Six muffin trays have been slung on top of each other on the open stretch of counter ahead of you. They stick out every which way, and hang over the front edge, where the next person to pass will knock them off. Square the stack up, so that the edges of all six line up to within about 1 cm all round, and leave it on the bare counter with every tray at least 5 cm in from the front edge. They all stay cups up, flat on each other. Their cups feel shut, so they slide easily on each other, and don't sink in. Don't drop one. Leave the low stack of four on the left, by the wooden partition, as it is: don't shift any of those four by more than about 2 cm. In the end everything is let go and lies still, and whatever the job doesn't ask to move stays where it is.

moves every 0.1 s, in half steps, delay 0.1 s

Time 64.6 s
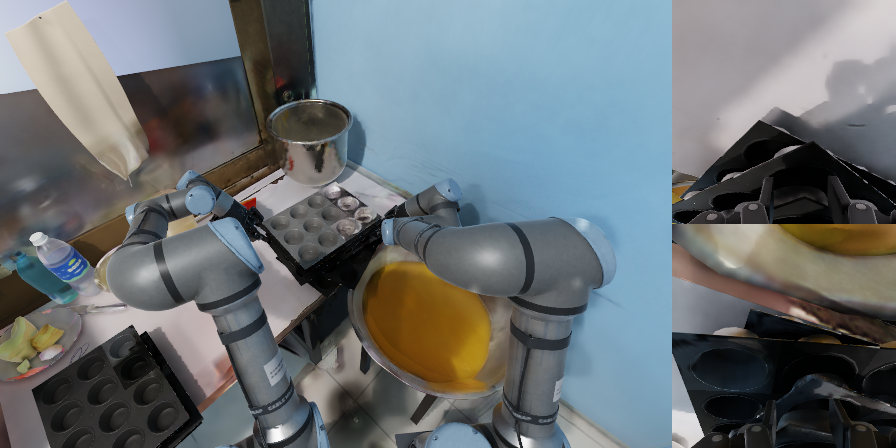C547 R528714437440577521466499406041 L435712433564577495507500600040

R486506476501510502500 L499516510500512498500
R489508487 L503518505500506498500
R491508494 L505516503
R497504497 L502512500
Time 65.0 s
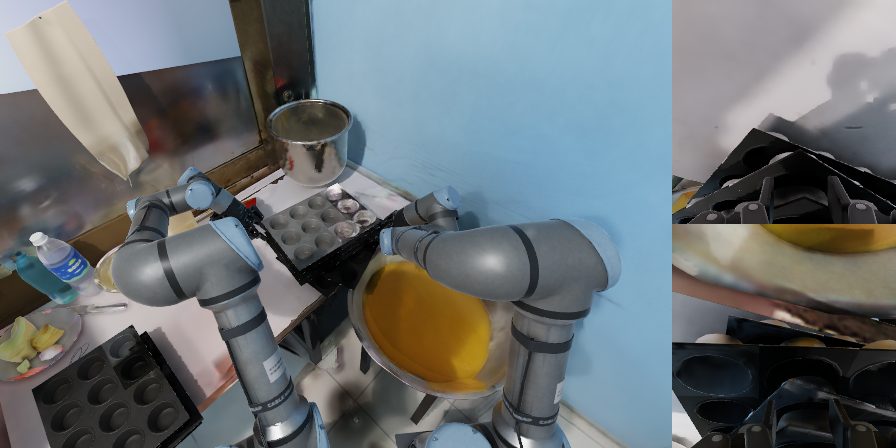C547 R527715434441577524461500408041 L434713435564577492512500599040

R502502499 L496510501
R511506497 L487510501
R520508495 L479512503
R521516497500496500500 L477522502
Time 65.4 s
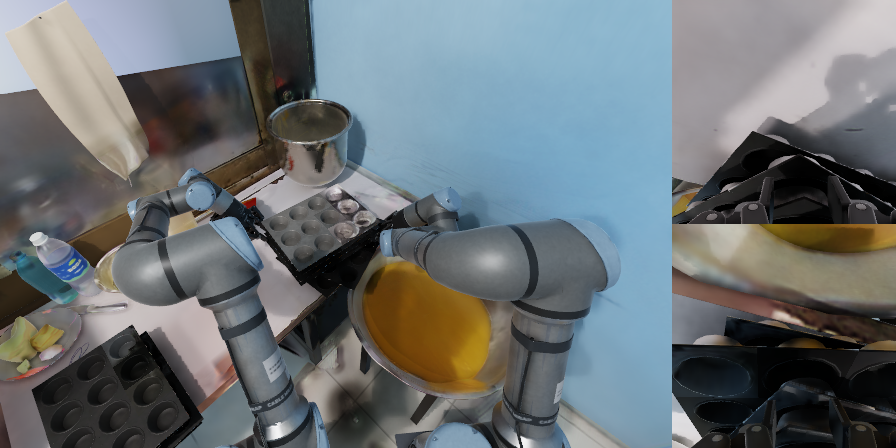C547 R527715434441577525461500408041 L434714435564577492513500599040

R523524500500492500500 L477530500498502500500
R516532500498490500500 L482534499
R514532503500490500500 L486536498
R512530503500490500500 L490534498
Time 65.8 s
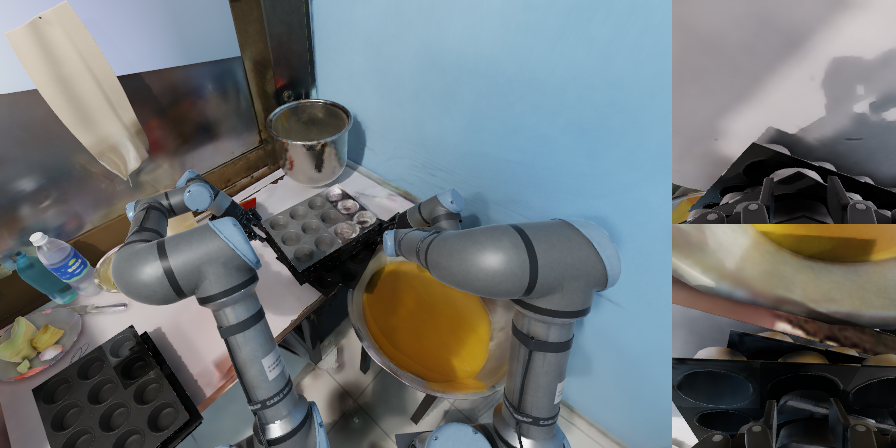C547 R529718433440576523463500407041 L431716436564576491513500599040

R509528504500490500500 L490534498500502500500
R507524504500492500500 L492528498
R501518502500494500500 L499524498
R495512503 L505518497
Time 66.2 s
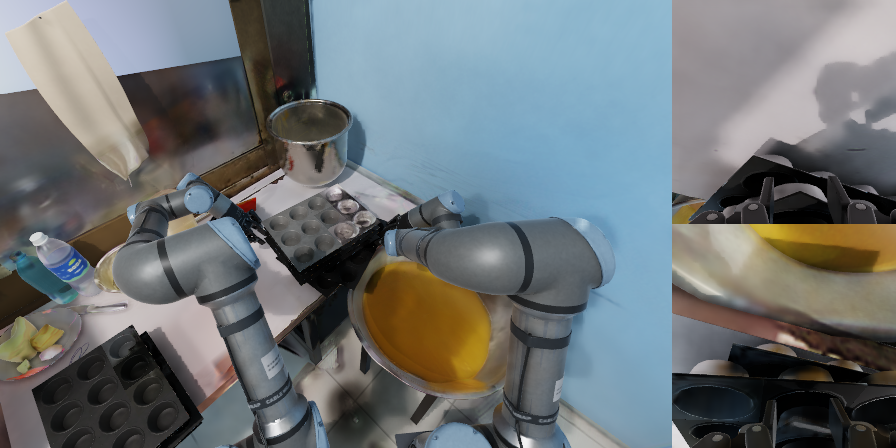C547 R530721434439576521467500406041 L430719436564576491514500599040

R491506504 L509514496
R487504503 L514510495
R485502502 L516508496
R485500502 L513506497
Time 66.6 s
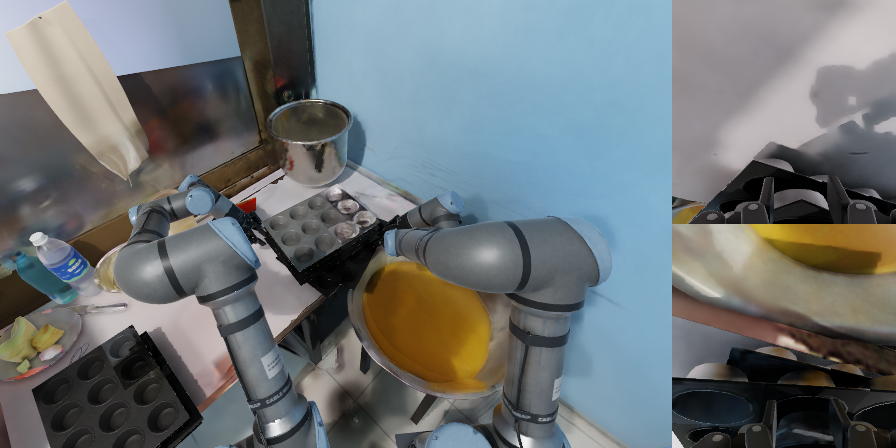C547 R530722434439576520468500405041 L431721435564576491514500599040

R487500503 L513504497
R487502503 L511502499
R489502501 L511502499
R489502501 L511502499
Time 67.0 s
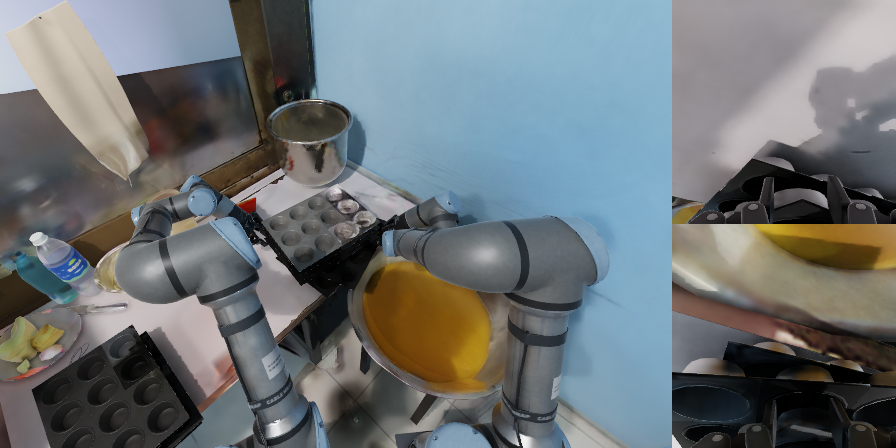C547 R528722434439576520468500405041 L432721435564576491514500599040

R491502502 L509502498
R493492502 L509492498
R494484500 L506484500
R494484500 L506484500
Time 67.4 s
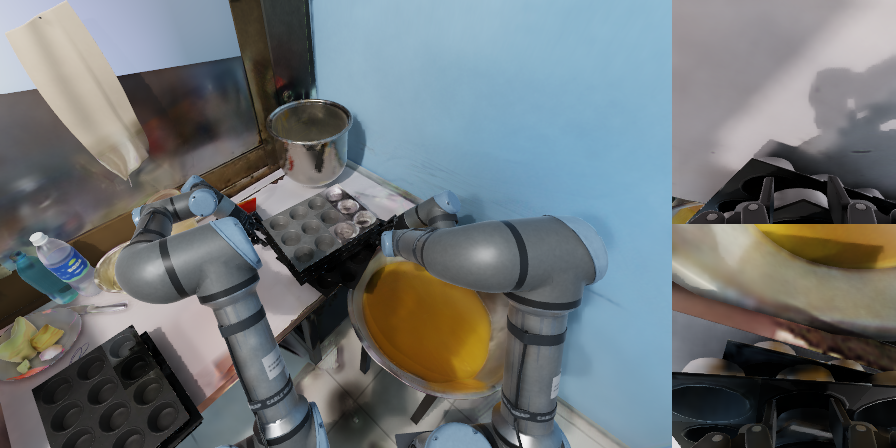C547 R528722434439577520468500405041 L433721435564577491514500599040

R494484500 L506486500
R493484502 L506490501
R493488502 L506492500
R493490502 L506496500
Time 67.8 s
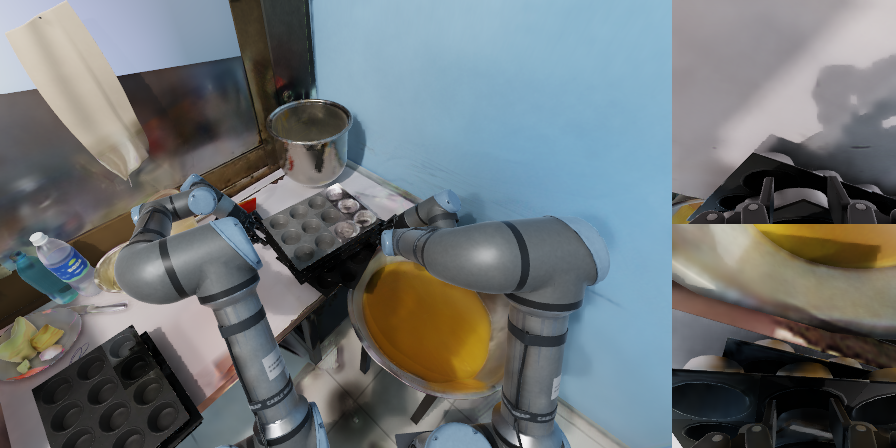C547 R528721434439577520468499405041 L433720435564577491514500599040

R493492502 L506496500
R493492502 L506498500
R493492502 L506498500
R494492500 L506498500
R499492510502494500500 L515498491500496500500
R508492518502488500500 L523498483500490500500
R515492529502484500500 L531500477500486500500
R520494534500480500500 L536500472500482498500
R522496535500478500500 L539500469500480498500
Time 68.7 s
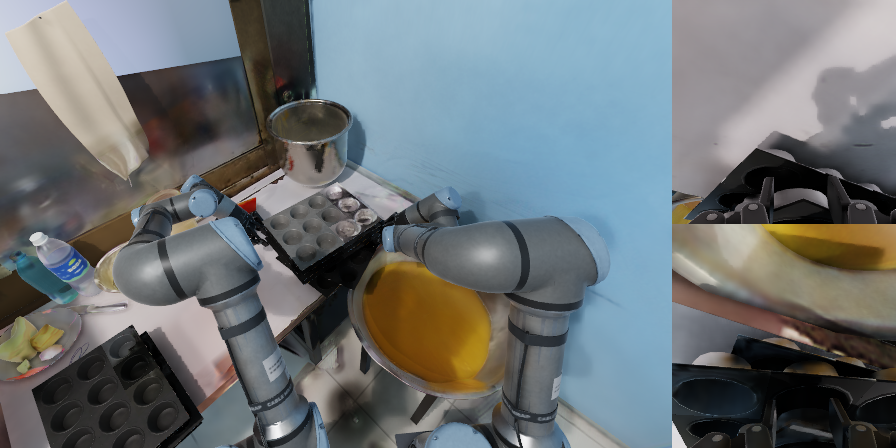C547 R529721436439577518471500404041 L434720433563577493511500599040

R522496537500478502500 L541498467500480498500
R522496537500478502500 L541498467500480498500
R520494536501478502500 L543498468500478498500
R520494536501478502500 L543498468500478498500
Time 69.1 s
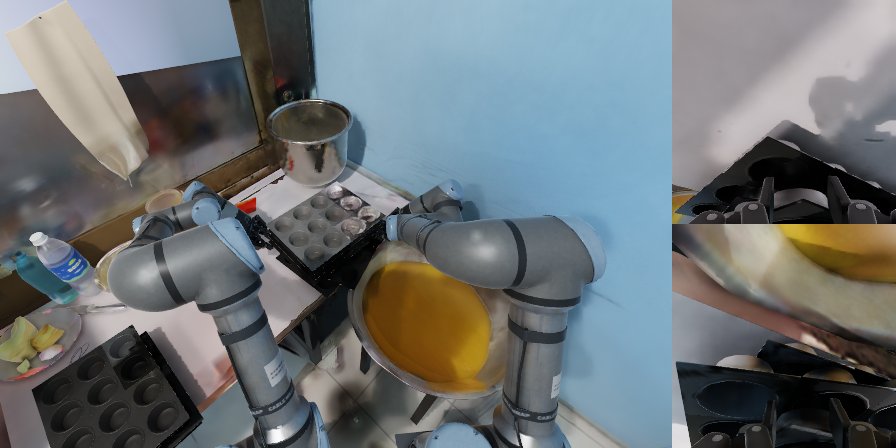C547 R532721440438577514478500402041 L438720430564577497504500600040

R520494536501478502500 L543498468500478498500
R513496528501482502500 L538498475500484500500
R513496528500482502500 L537498477500484500500
R513496528500482502500 L539498477500484500500
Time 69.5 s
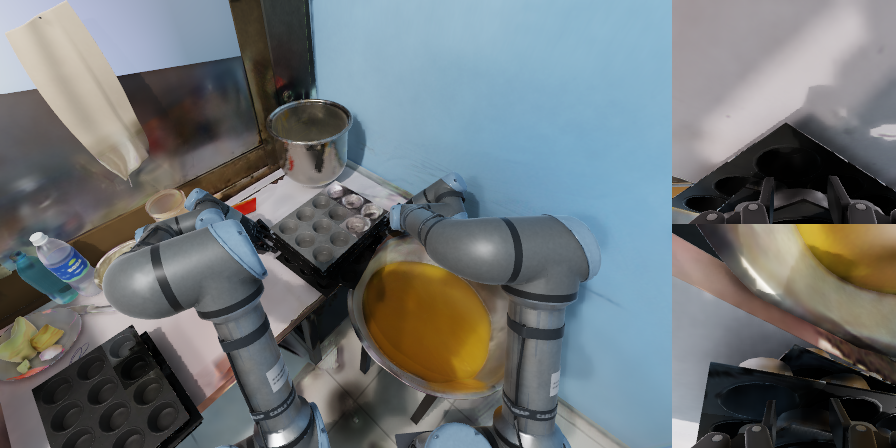C547 R536721444437577508487500401041 L442720426564577504494500600040

R513496530500480502500 L542500474500482498500
R514496533500480502500 L544500472500482498500
R514496533500480502500 L545498470500480498500
R511496528500482502500 L539498475500484498500
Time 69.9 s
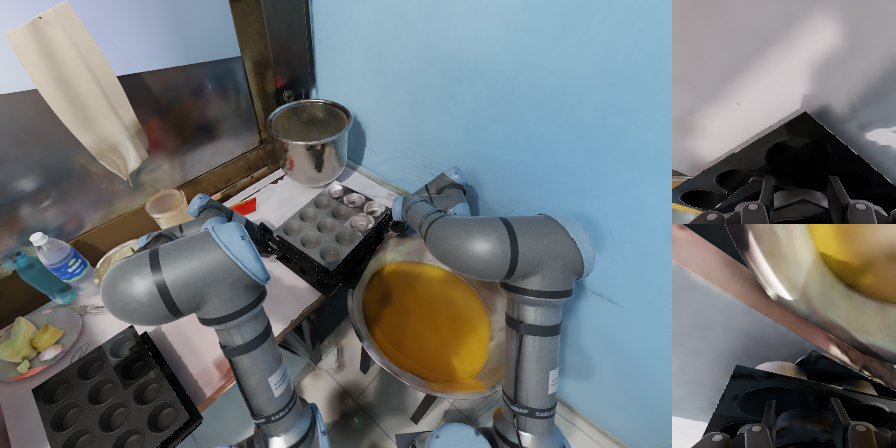C547 R538720448436577503495500400041 L446720423563577508487501599040

R509496527500482502500 L541498476500484498500
R509496527501482502500 L541498478500484498500
R509496527502482500500 L543498476502484499500
R511496530502480500500 L546498475502482499500
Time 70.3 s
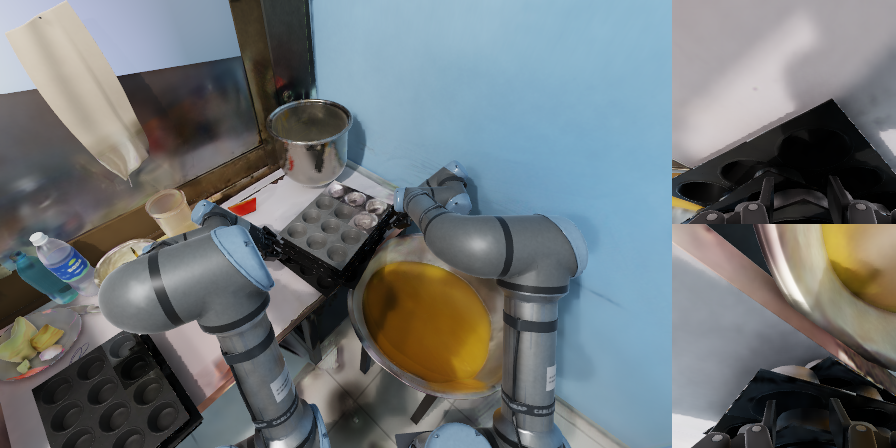C547 R540720451436577498502500400041 L450720420563577512480501598040

R511498530500480500500 L548498475502482499500
R509498527500482502500 L545498477500482498500
R505506520500486502500 L535504484500488498500
R501514513500492502500 L525510490500492498500
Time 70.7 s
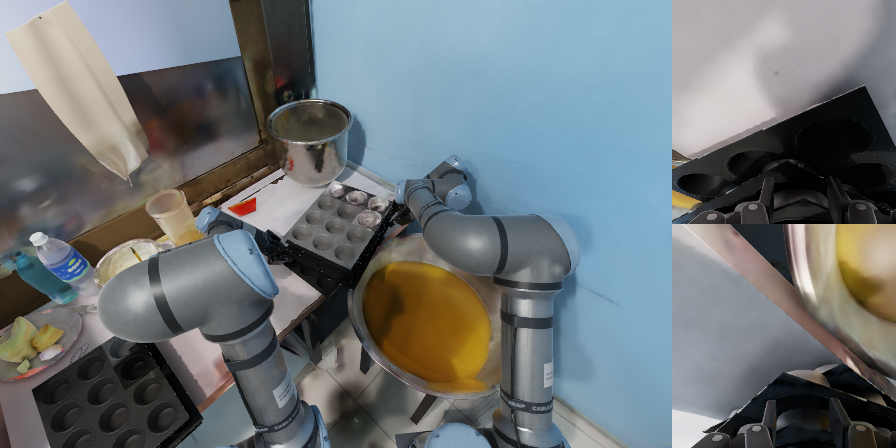C547 R542720455437577494510500400041 L455720417562577517473501596040

R497516505 L516510494
R495514503 L511510497
R500510502 L505506497
R503504505 L499504496
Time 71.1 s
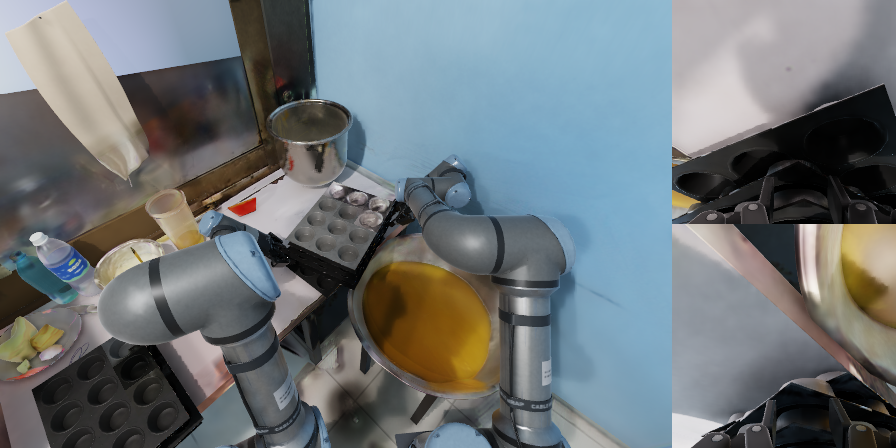C547 R543722456437577492512500401041 L457721416561577519470501595040

R513506507 L491506494
R520508509 L482510491
R519518507 L482520491500492500500
R517530504 L486532490500486500500
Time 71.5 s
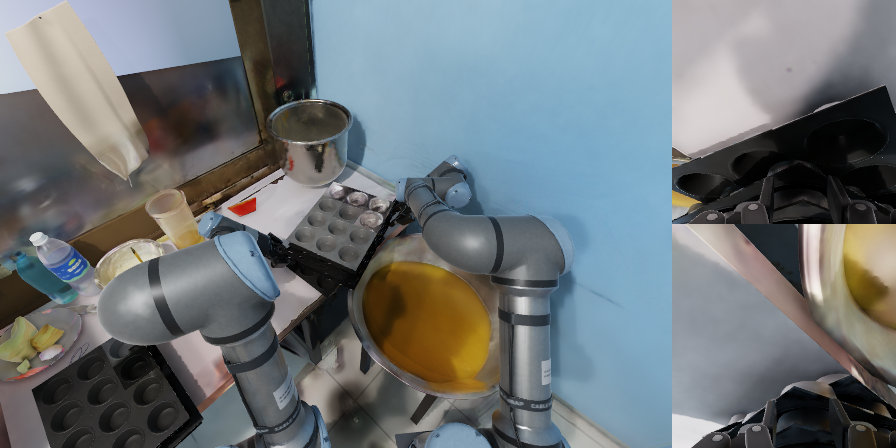C547 R543723457436577492512500401041 L456721415562576519470500595040

R510540502 L492542492500478500500
R506544501500498500500 L498548491500474500500
R492536498 L511540497500478500500
R481528493 L522528502500484500500
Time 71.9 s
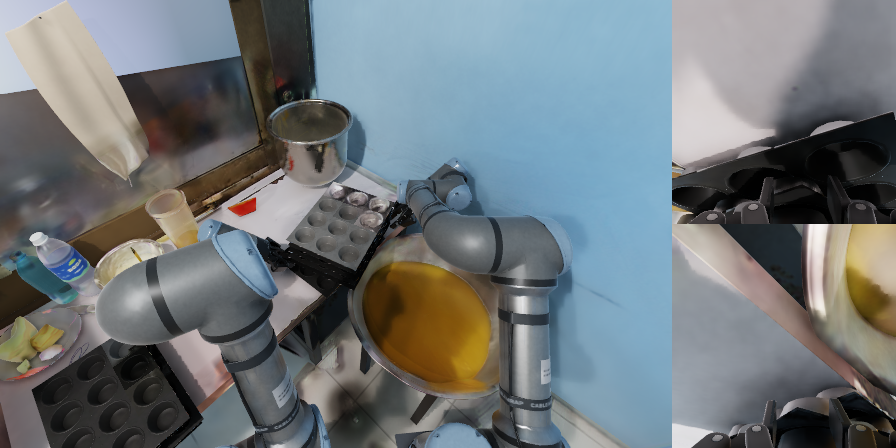C547 R545726457436576492513500401041 L455725415560577524463500593040

R478518490 L526518505500492500500
R474512489 L527512507
R480496491 L519500505
R487480495 L514490502
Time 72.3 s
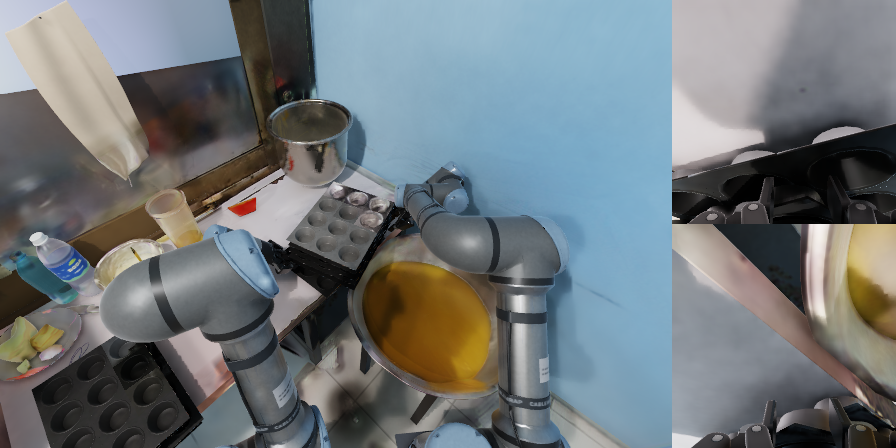C547 R543729456436577491513500401041 L457727415558577527458500591040

R485478488500504500500 L500490506498504500500
R480480480500508500500 L487488511500510500500
R476486473500512500500 L477488519500514498500
R471490468500516502500 L467490523502518499500
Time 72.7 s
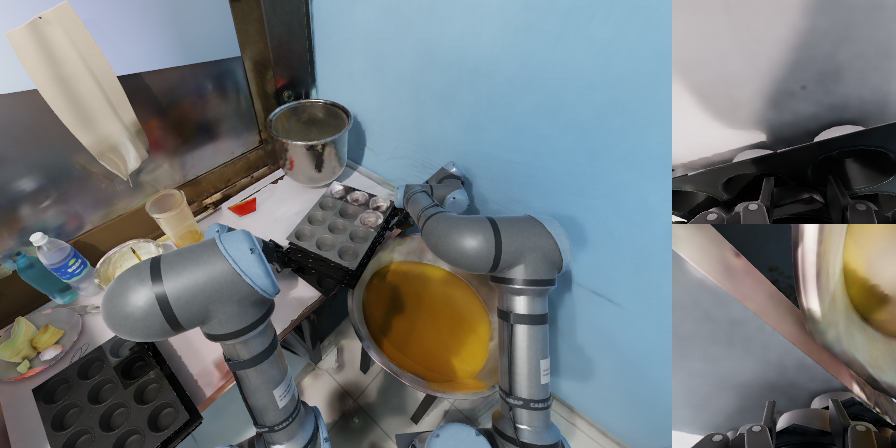C547 R542728455437577493511500401041 L457727415558577525459500591040

R470492463500518502500 L465496524500518498500
R470494465500516502500 L465498522500518498500
R468492463501518502500 L465498522500518498500
R466494462501518502500 L465500522500520498500
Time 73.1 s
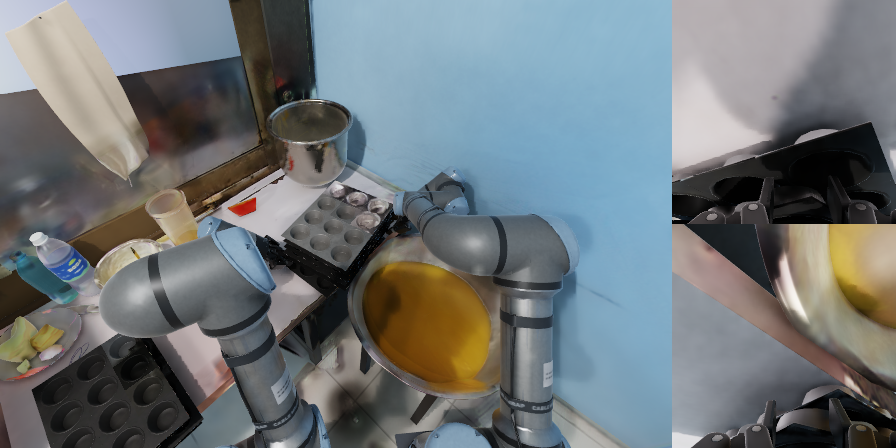C547 R541728451436577497504499400041 L452726418560577521466500594040

R465494460501518502500 L465500524500520498500
R465494460500518502500 L462500525500522498500
R463492459500518502500 L462500525500522498500
R468492465500516502500 L470500521500518498500
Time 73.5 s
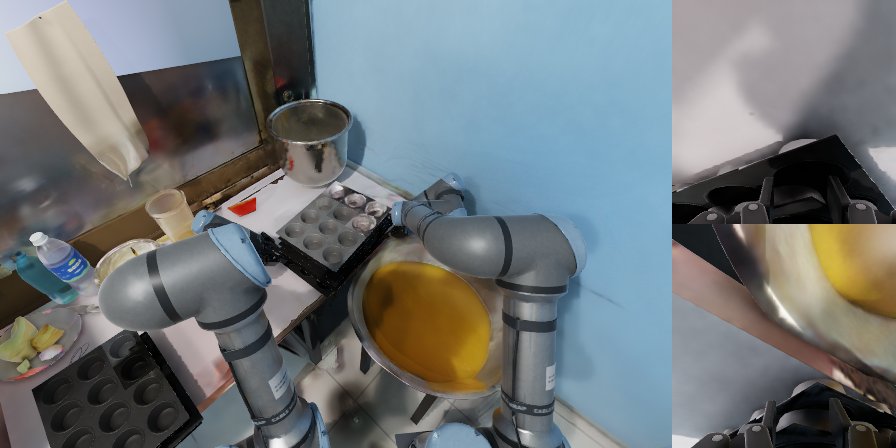C547 R538728448436577502496500400041 L448726420562577517473500596040

R474502475501512502500 L480508515500514498500
R479510484501506502500 L489516510500508498500
R484512492 L497516505
R487510495 L501516502
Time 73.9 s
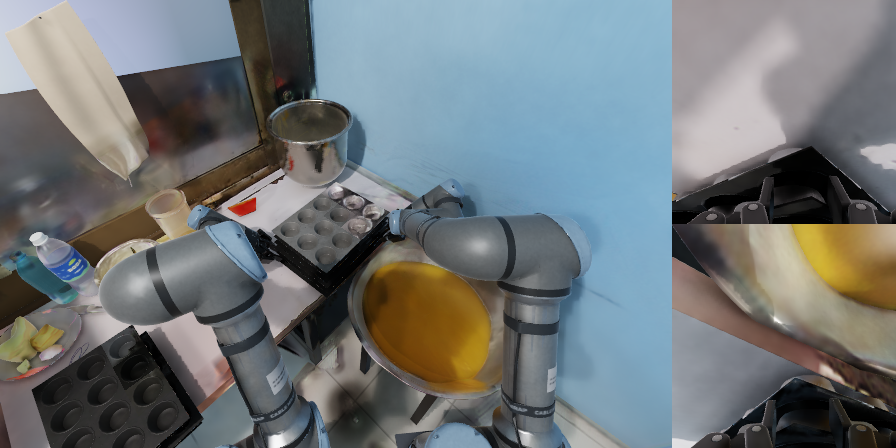C547 R536728444436577506490500401041 L444727423563577513480500598040

R492506498 L498512500
R498504500 L494508499
R508504500 L486510498
R516506502 L478512498
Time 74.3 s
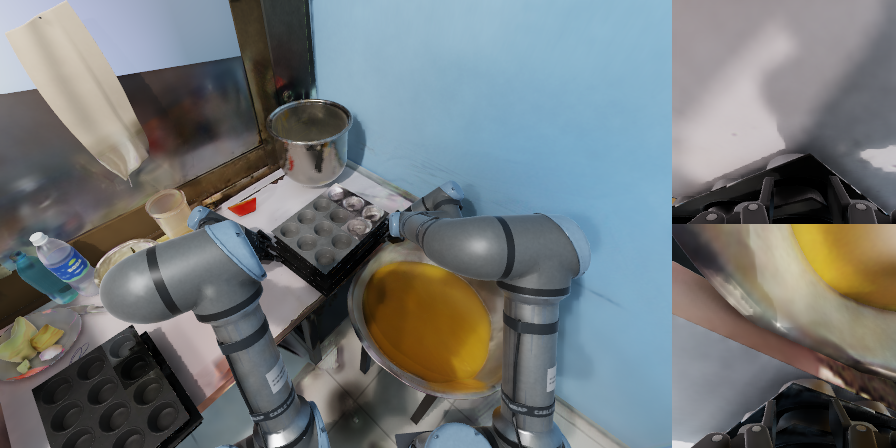C547 R535729443436577507489500401041 L444728423563576513480500598040

R520518503500494500500 L476524496500494500500
R523530506500488500500 L477534494500486500500
R519538507500482500500 L481542493500478500500
R515544506500478500500 L484548490500474500500
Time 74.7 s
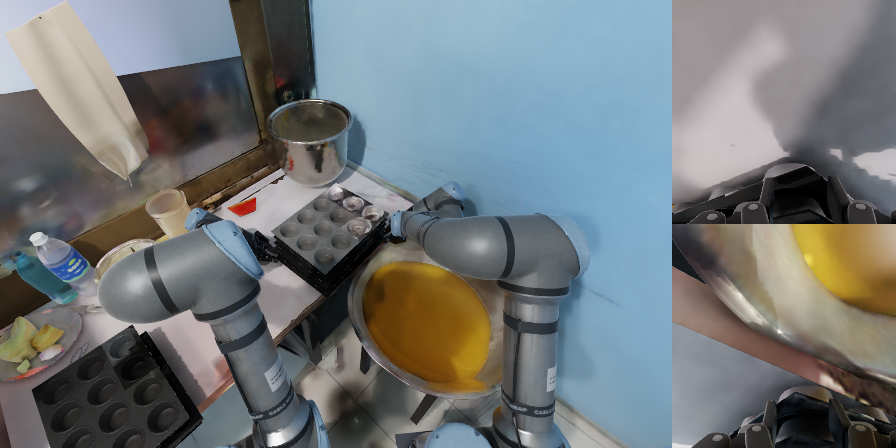C547 R537731444436576505492500400041 L441729423563576514478500598040

R511536505500480500500 L490540491500478500500
R497526503500486500500 L504530493498484500500
R484516500500492500500 L517520496498490500500
R478508498 L523514498
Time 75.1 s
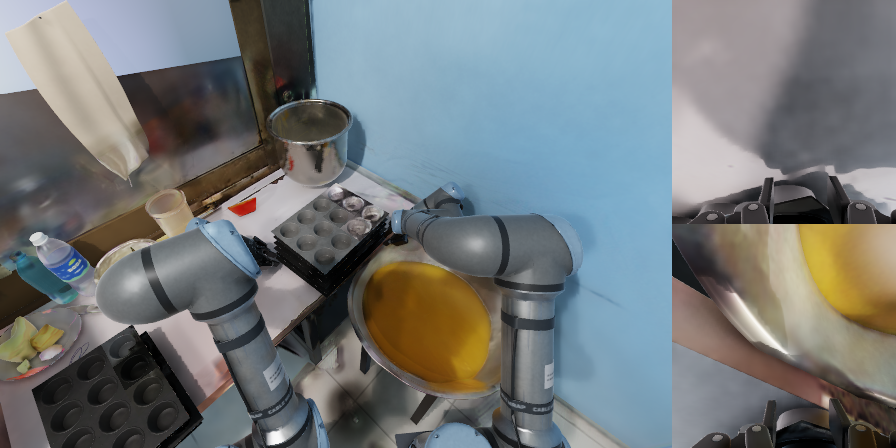C547 R538735444436576500500500400041 L440734422561576520470500595040

R472504497 L527510499
R478490498 L521496499
R484480498 L515484500
R483478508 L506482510
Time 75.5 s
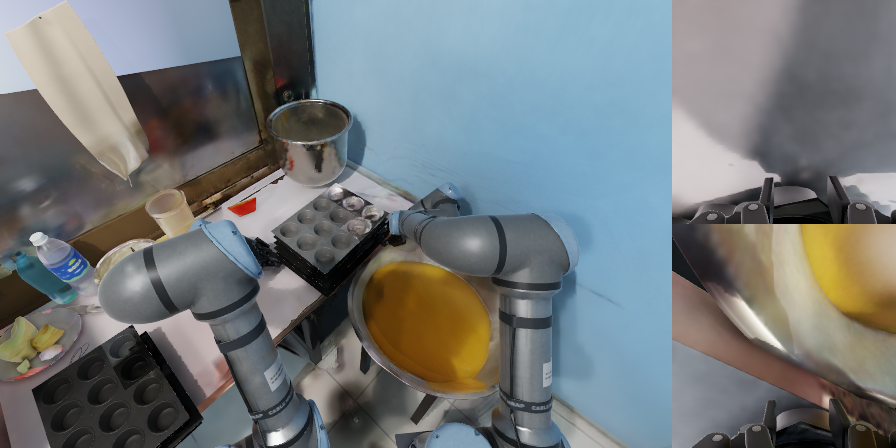C547 R536736444436577500501500400041 L442734422561577521468500595040

R477478519 L497482520
R470480529 L490486530
R463484538 L484490537
R463490540 L484496539
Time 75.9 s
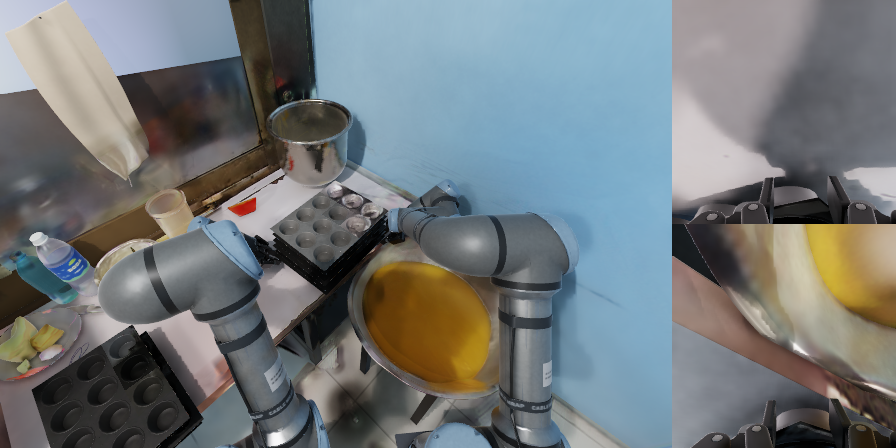C547 R535734446436577500500500400041 L441732424561577520468500595040

R464494534 L485500535
R464494536 L485500535
R464494536 L482500537
R461494538 L482500539
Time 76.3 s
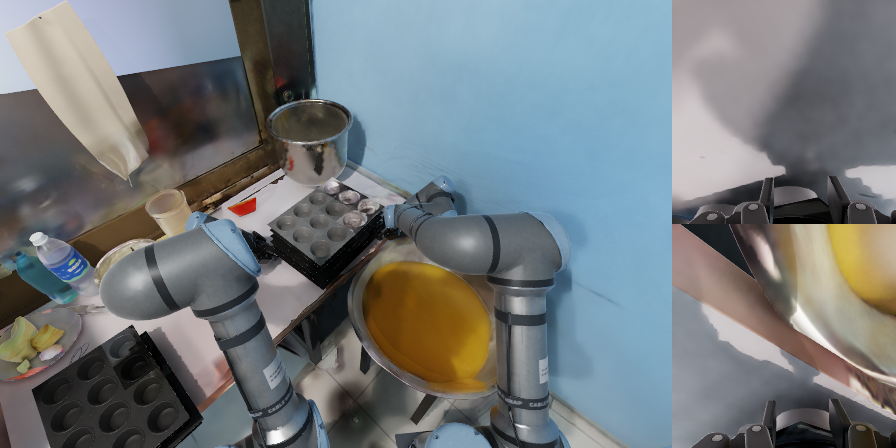C547 R532733450436577500500500400041 L438732428561577520467500595040

R461494539 L481500541
R461496539 L481500541
R464496536 L482500537
R464496534 L485500535
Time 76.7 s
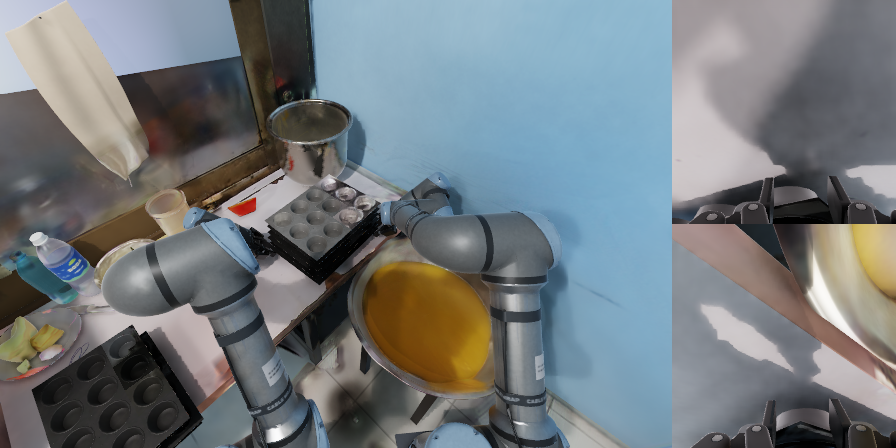C547 R529733455436577500500500400041 L435732433561577520467500595040

R467496531 L486500531
R468494529 L486500529
R468494527 L489500528
R471494525 L489500526
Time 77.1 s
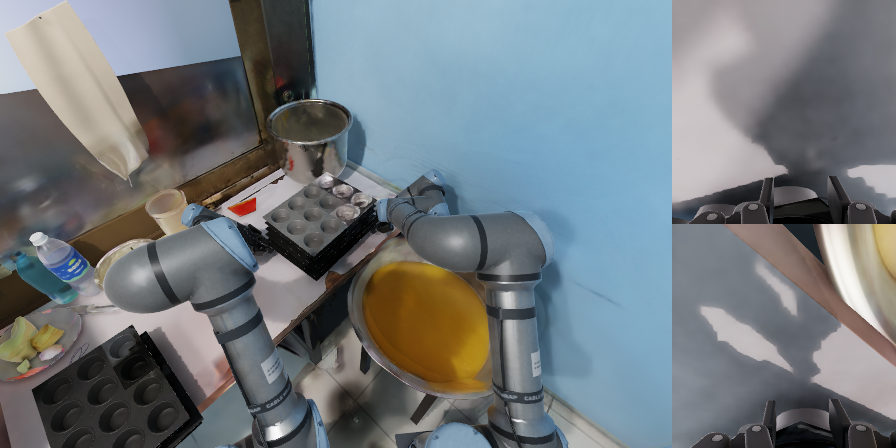C547 R527733459436577500500500400041 L433732437561577520467501595040

R471494524 L492500525
R474496522 L492502523
R474496520 L495502521
R475496518 L495502519
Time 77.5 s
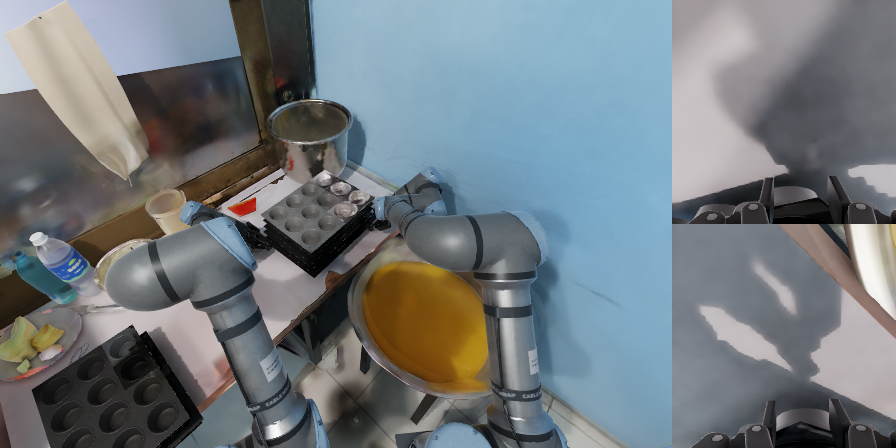C547 R525733462436577500500500400041 L431732440561577520467501595040

R478494515 L496502515
R478494513 L497500514
R481494510 L499500510
R482498508 L502504509
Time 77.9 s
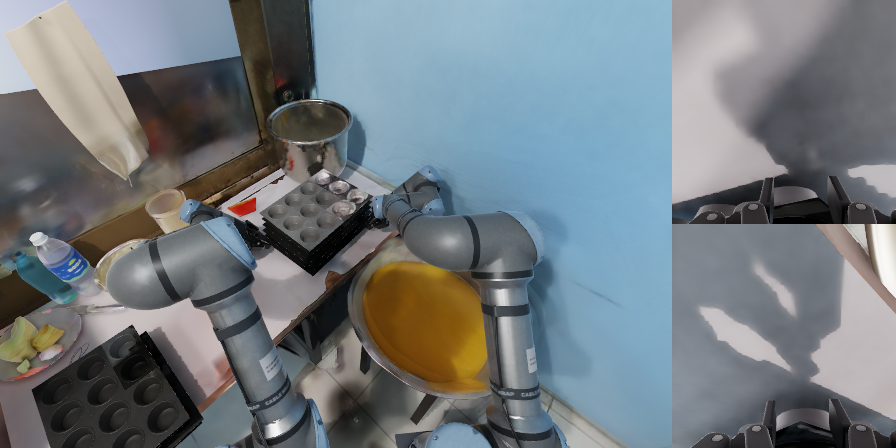C547 R524733463436577500500500400041 L430732441561577520467501595040

R484500504 L503506505
R485502502 L505508503
R487504501 L506510501
R487504501 L506510501
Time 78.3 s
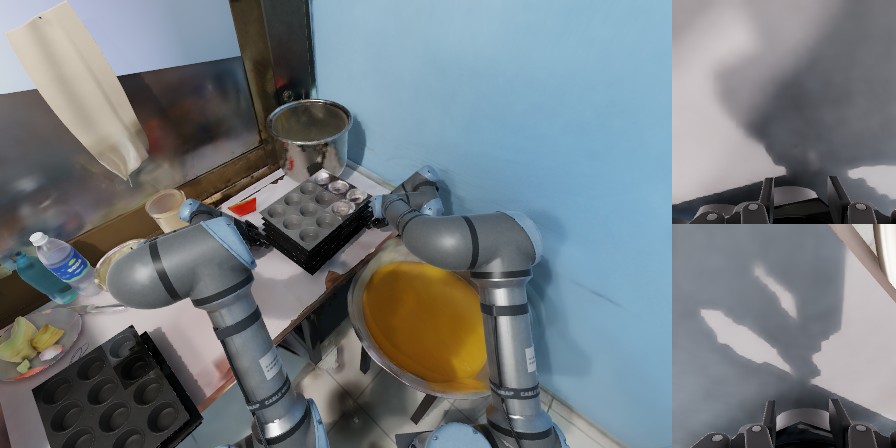C547 R523734464436577500500500400041 L429732442561577520467501595040

R487504501 L506508501
R487504501 L506508501
R487504501 L506508501
R487504501 L506510501
